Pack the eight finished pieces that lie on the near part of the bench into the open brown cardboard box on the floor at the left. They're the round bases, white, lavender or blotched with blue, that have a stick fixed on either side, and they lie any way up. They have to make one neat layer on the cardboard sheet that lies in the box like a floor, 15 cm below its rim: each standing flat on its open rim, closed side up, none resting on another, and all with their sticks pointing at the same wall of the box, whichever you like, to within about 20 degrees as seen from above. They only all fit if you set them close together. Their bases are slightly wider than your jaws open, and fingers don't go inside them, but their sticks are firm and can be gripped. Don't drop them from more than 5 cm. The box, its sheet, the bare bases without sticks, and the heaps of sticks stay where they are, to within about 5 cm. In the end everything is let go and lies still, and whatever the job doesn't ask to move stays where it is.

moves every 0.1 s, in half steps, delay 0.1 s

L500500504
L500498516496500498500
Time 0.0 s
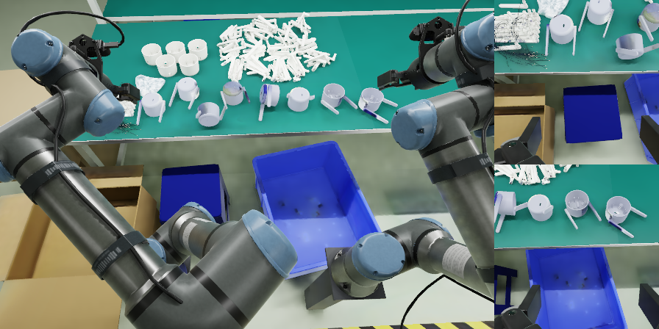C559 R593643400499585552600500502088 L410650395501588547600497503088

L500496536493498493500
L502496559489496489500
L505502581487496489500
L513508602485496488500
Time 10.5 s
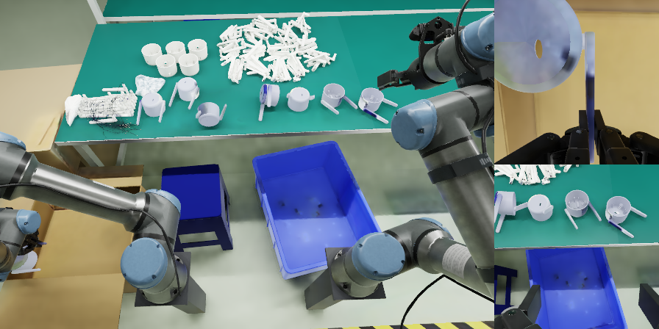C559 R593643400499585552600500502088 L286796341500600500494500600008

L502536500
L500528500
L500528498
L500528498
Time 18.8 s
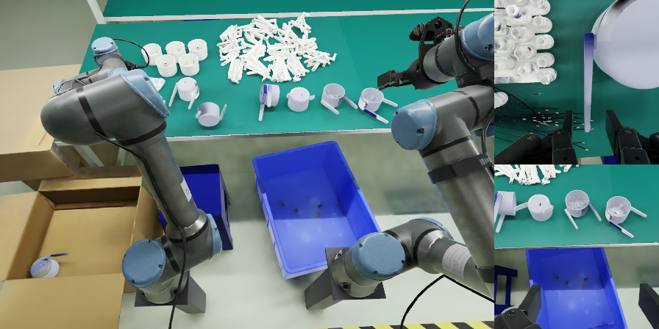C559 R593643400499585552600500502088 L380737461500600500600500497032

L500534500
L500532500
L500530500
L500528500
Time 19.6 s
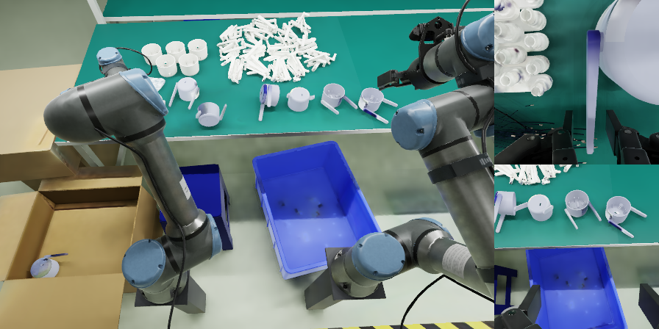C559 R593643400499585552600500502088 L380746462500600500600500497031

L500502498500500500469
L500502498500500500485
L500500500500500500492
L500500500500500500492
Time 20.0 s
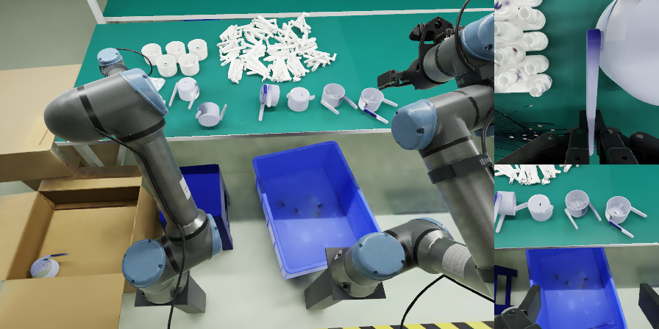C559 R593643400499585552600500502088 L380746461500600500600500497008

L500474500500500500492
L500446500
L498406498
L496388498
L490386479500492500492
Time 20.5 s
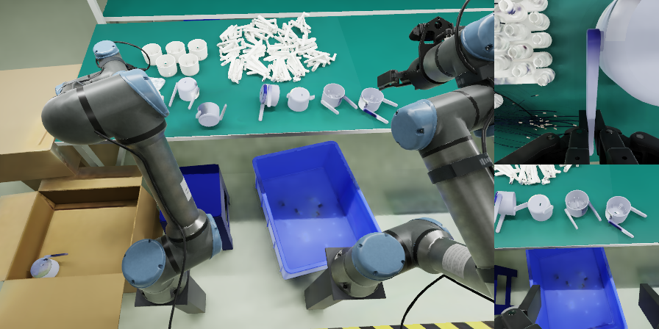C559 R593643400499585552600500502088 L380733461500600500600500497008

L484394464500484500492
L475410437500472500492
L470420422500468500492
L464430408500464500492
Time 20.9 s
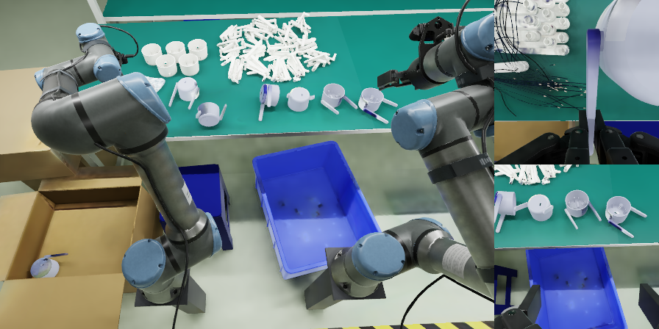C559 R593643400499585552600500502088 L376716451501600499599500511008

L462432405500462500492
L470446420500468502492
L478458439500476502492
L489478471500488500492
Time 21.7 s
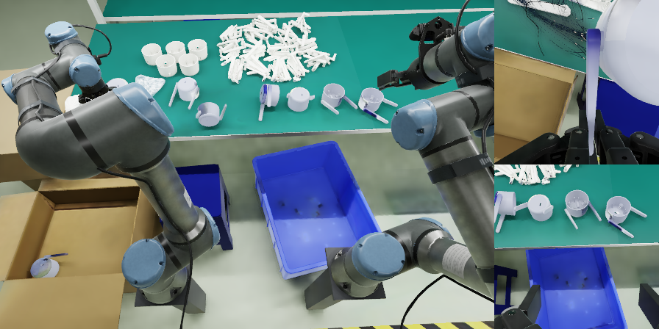C559 R593643400499585552600500502088 L370705435501600500594500533008

L485510492500496502492
L449542466500482502492
L402586425500462500492
L367626377500444500492
L353650335500430500492
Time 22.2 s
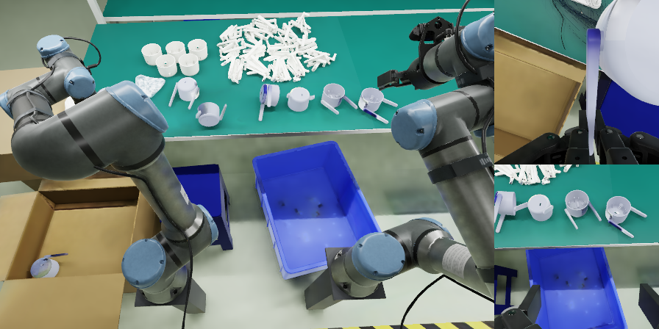C559 R593643400499585552600500502088 L355717424500600500586500551008

L363662298500422500492
L388660275500418498492
L425648269500418498492
L459628282500422500492
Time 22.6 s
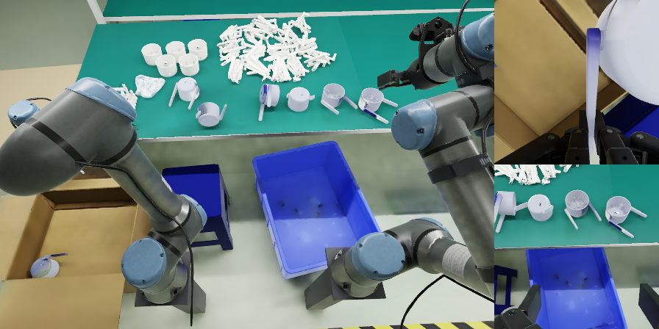C559 R593643400499585552600500502088 L334746385500600500551500586008

L488604312500432500492
L508576356500448500492
L512546411500468500492
L508520463500486500492
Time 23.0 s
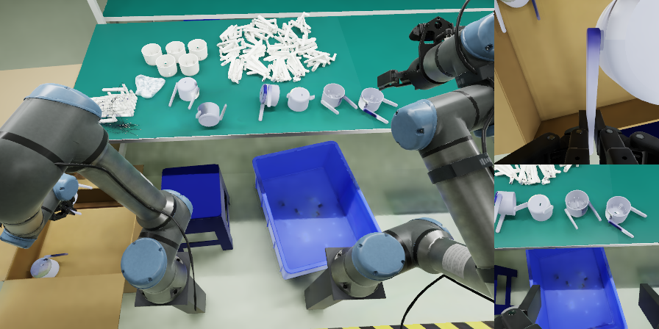C559 R593643400499585552600500502088 L333761357500600500517500599008

L501504492
L500500500
hold
hold
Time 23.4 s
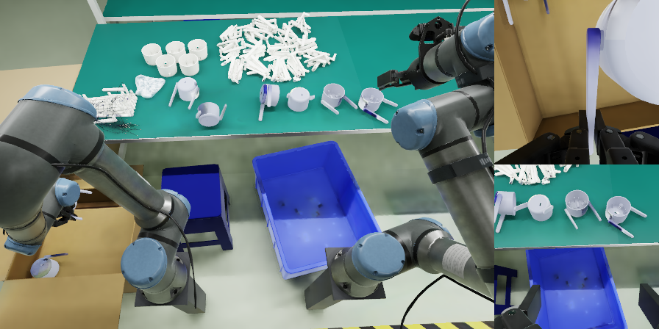C559 R593643400499585552600500502088 L333762356500600500516500599008

hold
L492506503
L464520512500496500492
L425542528500492500492
L391570542500490500492
L369600554500488500492
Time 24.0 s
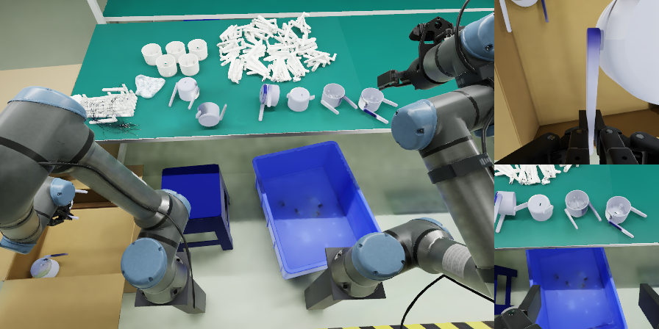C559 R593643400499585552600500502088 L322768360500600500512500599008

L363632562500486500492
L364658568500484500492
L380680567500486500492
L399688561500486500492
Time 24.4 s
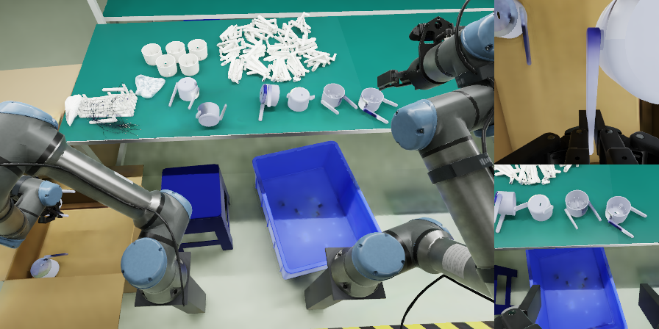C559 R593643400499585552600500502088 L298795371500600500503500600008

L424686554500486500492
L447668545500488500492
L468636533500492500492
L484586518
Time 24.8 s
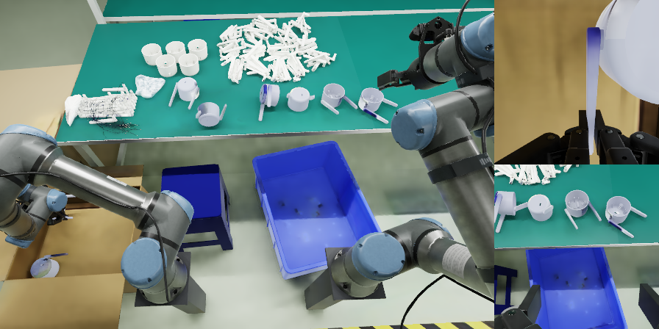C559 R593643400499585552600500502088 L286826380501600500495500600008

L493538509
L498508504
hold
hold
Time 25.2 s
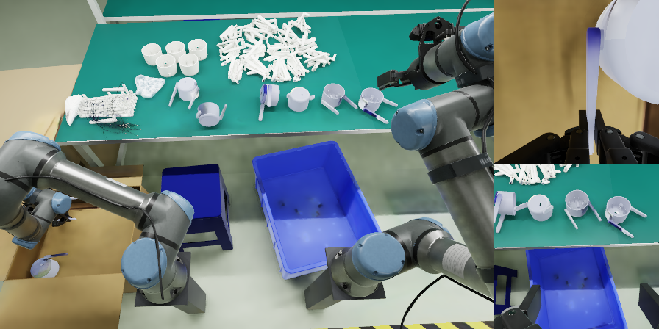C559 R593643400499585552600500502088 L286831381501600500495500600008

hold
L500512500500498500492
L502524500
L502534500
L500526500
L500526502
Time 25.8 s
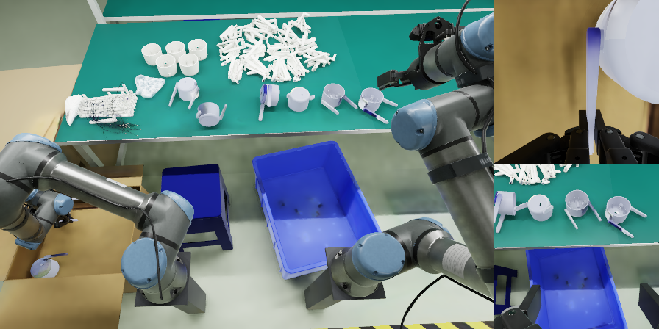C559 R593643400499585552600500502088 L286835381501600500494500600008

L500528502
L500534500
L500526500
L500524500
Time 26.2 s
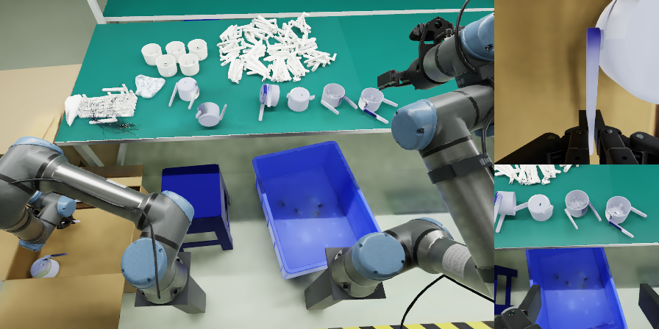C559 R593643400499585552600500502088 L286840381501600500494500600008

L500524500
L498522500
L498516500
L498508500
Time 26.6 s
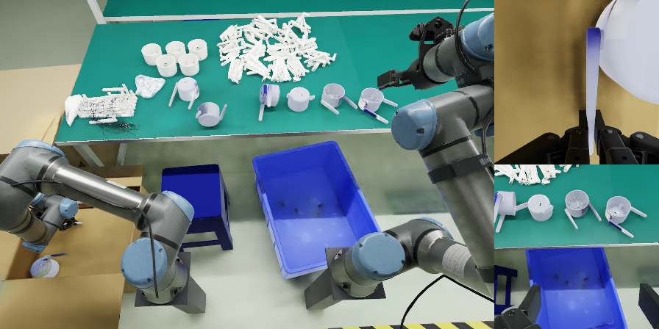C559 R593643400499585552600500502088 L286844381501600500494500600008

L500504500
L500502500500500500514
L500502500500500500514
L500502500500500500513
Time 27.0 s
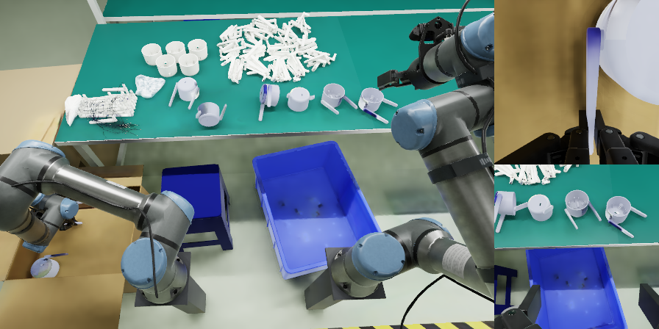C559 R593643400499585552600500502088 L286845381501600500494500600017

hold
L500474500
L500448500
L512412503502496502500
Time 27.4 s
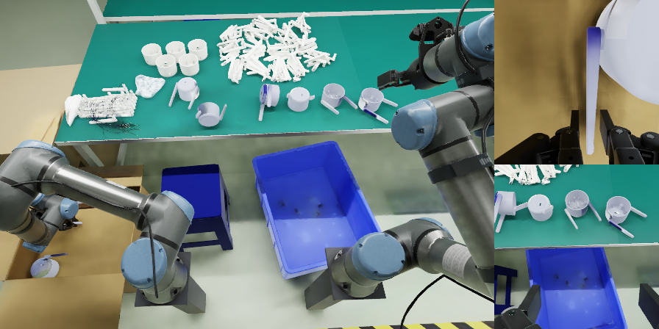C559 R593643400499585552600500502088 L286839381501600500494500600021

L517396508506492503500
L539388514512482503511
L550390520516476504511
L566392523518470504510
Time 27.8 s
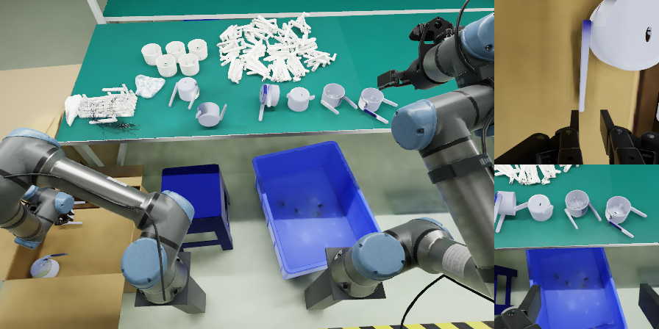C559 R593643400499585552600500502088 L292823383499600506485494599032

L571394528520470504500
L575394528522468502500
L575396528522468502500
L573394528522468500500
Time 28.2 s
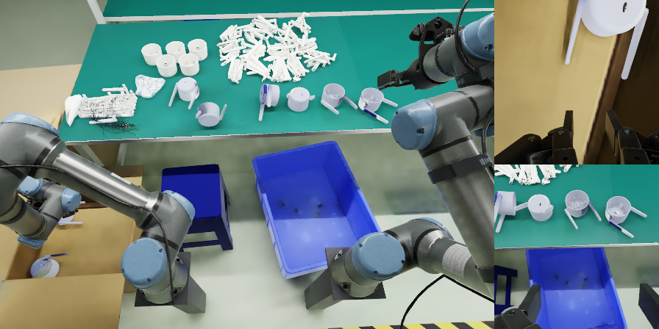C559 R593643400499585552600500502088 L305804388495598518466482592032

L575394528522468500500
L576394526524468499500
L577394529525468497500
L575396528523468494500
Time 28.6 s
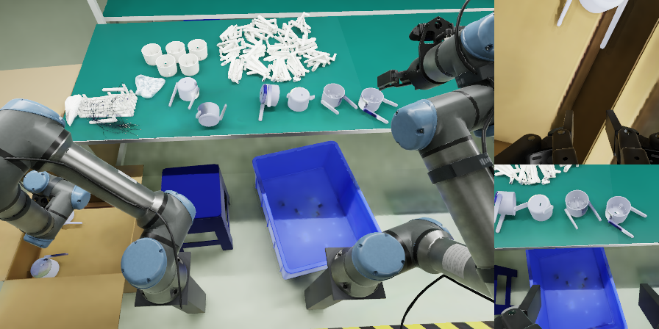C559 R593643400499585552600500502088 L319785392491595530448470580032

L575394528523470494500
L576396526523470494500
L578394527525470495500
L577396529525470493500
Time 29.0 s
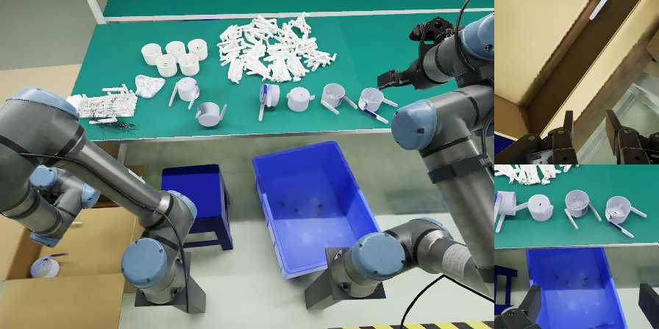C559 R593643400499585552600500502088 L333767397487590541432462563032

L577396529525472493500
L562416523521478492500
L548434517517482494500
L523466509508490497500
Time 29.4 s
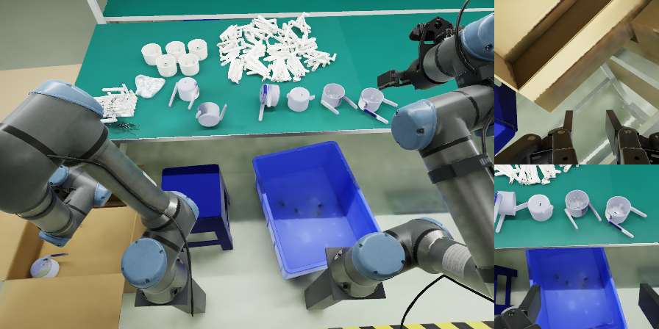C559 R593643400499585552600500502088 L345751401484584551422458546032

L512484503
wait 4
L502498502
L511496511
L526494523498498500500
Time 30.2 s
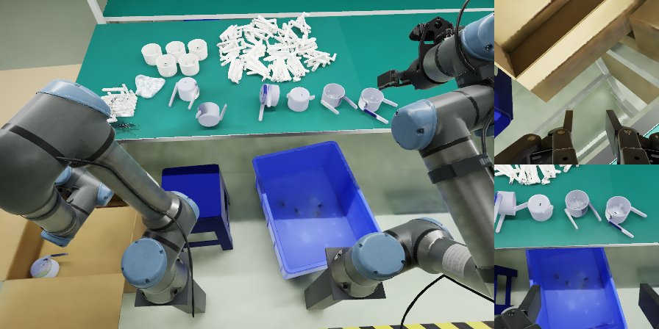C559 R593643400499585552600500502088 L347749402484584552421457544032

L542490537498494500500
L555486546498492498500
L569482554498490498500
L582478559500490500500
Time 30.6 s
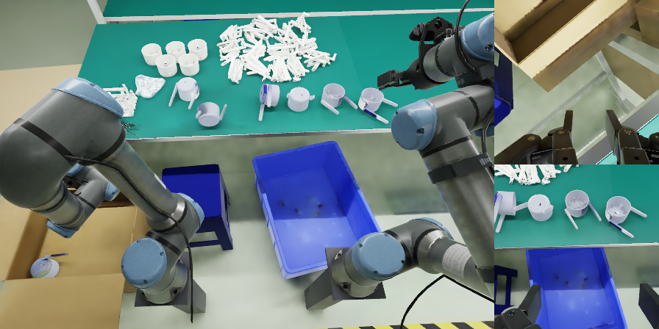C559 R593643400499585552600500502088 L356747410482585550419459541032

L594474564502488500500
L606468566504486500500
L618462563506484501500
L626454562512482501500
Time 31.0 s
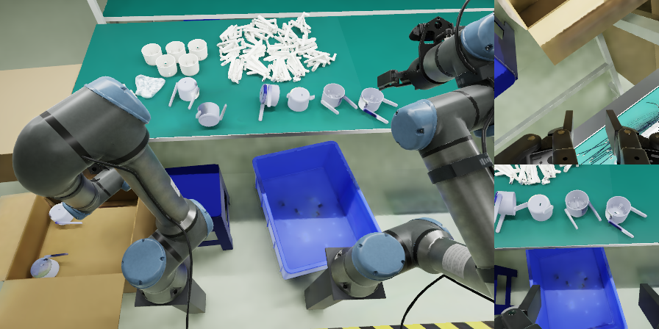C559 R593643400499585552600500502088 L375742421478584550416458534032

L635450557516482500500
L641448550519482496500
L648444542521484496500
L649440534525484493500
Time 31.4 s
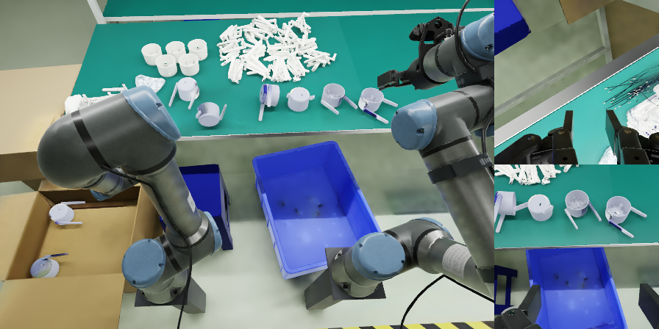C559 R593643400499585552600500502088 L400732431473578556412456519032

L648438524527484491500
L645438514527484489500
L640440505528486487500
L633440498528488485500
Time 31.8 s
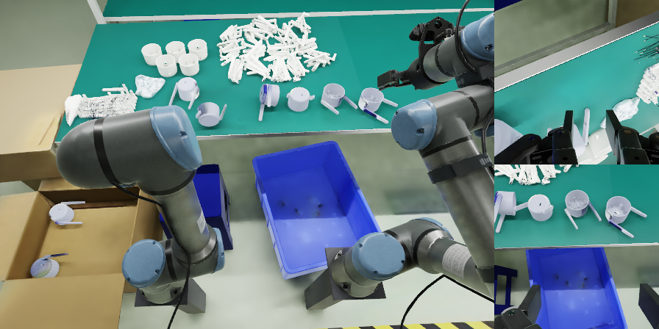C559 R593643400499585552600500502088 L426721434471570566409459503032

L620444491526490483500
L608450486524492484500
L590456484522494486500
L574464486517494488500
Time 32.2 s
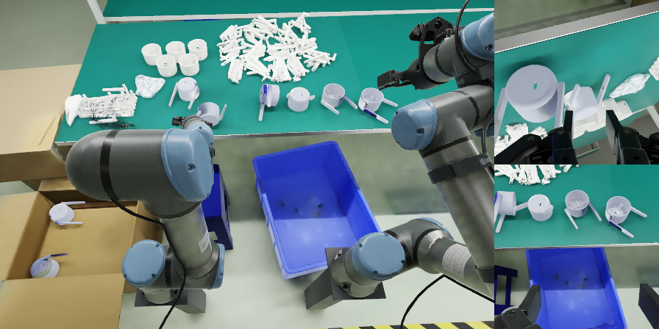C559 R593643400499585552600500502088 L448711431474561575405470492032

L554472488513496489500
L533484492507498493500
L515492496
hold
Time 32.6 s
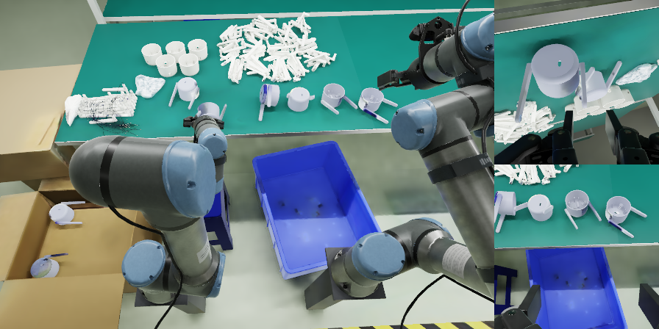C559 R593643400499585552600500502088 L454708430476558578404474489032

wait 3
L497508510
L494514519
L491518527
L493514523
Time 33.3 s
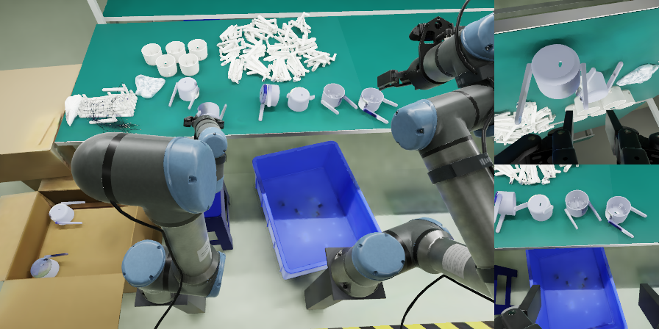C559 R593643400499585552600500502088 L453710432476558577404474489032

L493516523500502502500
L493516523
L493520527
L494514521
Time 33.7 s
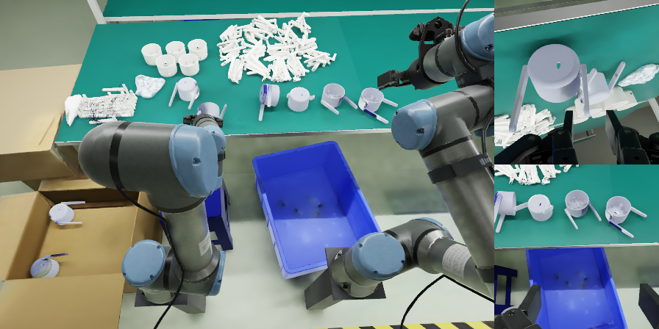C559 R593643400499585552600500502088 L452713436476558578404474490032

L493516523
L491516523
L493520527
L494516521
